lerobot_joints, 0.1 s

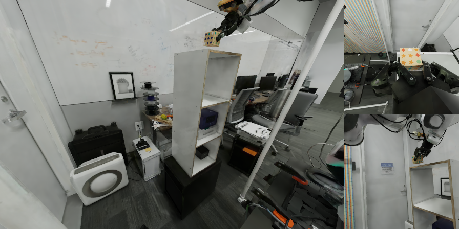R joints -23 22 3 -68 49 76 75, 636 -9 349, 4 79 -62, 100 0 5, 59. Camera 170 515 216, 78 -48 -40, -52 -85 3
{"j1.pos": -22.8, "j2.pos": 21.6, "j3.pos": 2.8, "j4.pos": -67.6, "j5.pos": 48.9, "j6.pos": 76.1, "j7.pos": 74.7, "grip.pos": 67}

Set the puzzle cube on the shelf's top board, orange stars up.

{"j1.pos": -22.2, "j2.pos": 24.0, "j3.pos": 3.0, "j4.pos": -64.9, "j5.pos": 48.5, "j6.pos": 75.0, "j7.pos": 77.9, "grip.pos": 21}
